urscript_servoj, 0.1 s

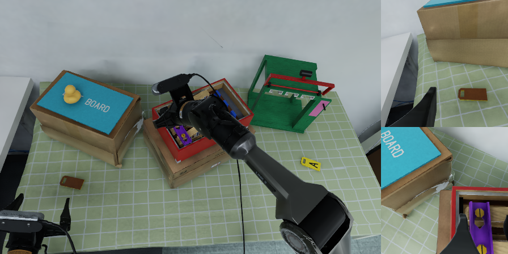R joints 42 104 -94 -8 46 12, 398 2 260, 53 32 -79, 52 -86 0, 41. L joints 5 0 3 1 22 13, 174 310 160, 93 7 -37, -2 -98 -22, 100. Camera 5 2 849, 51 -7 -86, 1 -100 9
servoj([0.7262, 1.8118, -1.6419, -0.1385, 0.8043, 0.2067]) # right
rq_move(152) # right
servoj([0.0802, -0.0045, 0.0441, 0.0125, 0.3858, 0.2190]) # left
rq_move(0) # left

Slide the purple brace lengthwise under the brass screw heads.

servoj([0.7332, 1.7956, -1.5939, -0.1536, 0.7925, 0.2312]) # right
rq_move(165) # right
